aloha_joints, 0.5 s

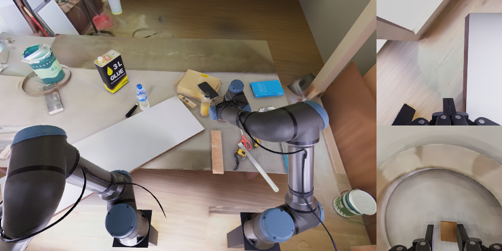R joints -70 -128 -93 -35 86 109, 727 -197 18, 24 0 -97, -97 0 -24, 30. L joints 20 -102 -128 -42 90 -16, -22 755 21, 1 0 -100, 81 58 0, 0. Camera -119 47 1057, 56 0 -83, 2 -100 1
[0.341, -1.783, -2.232, -0.728, 1.576, -0.278, 0.00, -1.222, -2.235, -1.623, -0.604, 1.506, 1.903, 0.34]

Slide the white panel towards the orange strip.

[0.341, -1.783, -2.232, -0.728, 1.576, -0.278, 0.00, -1.206, -2.104, -1.631, -0.727, 1.506, 1.906, 0.00]
